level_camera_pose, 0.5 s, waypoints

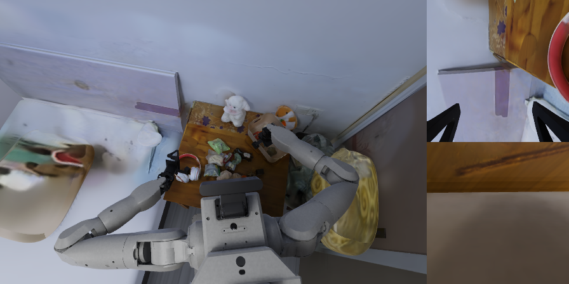R 328 1329 547, 9 99 6, -53 0 85, 46. L -229 1193 404, 22 43 88, -9 90 -42, 79. Camera 1375, -1 92 38, 100 2 0
R582832387509599506447500585046 L443798351522543588491590458079

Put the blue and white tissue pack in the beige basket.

R582831387509599506447500585059 L443798351522543588491590458080
